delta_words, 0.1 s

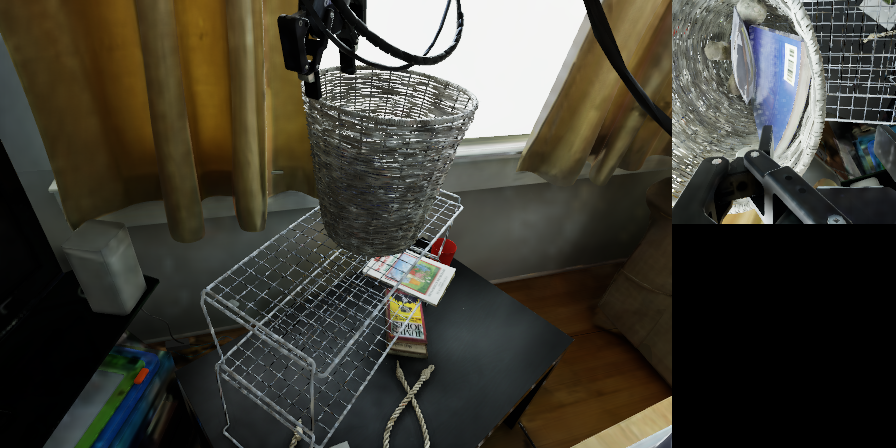R 2 159 526, 11 98 16, -57 19 -80, 75. Camera 858, 3 60 80, 100 -5 0

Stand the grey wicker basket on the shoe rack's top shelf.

R right 1 up 40 near 12 tipnear 1 tipright 1 open 13
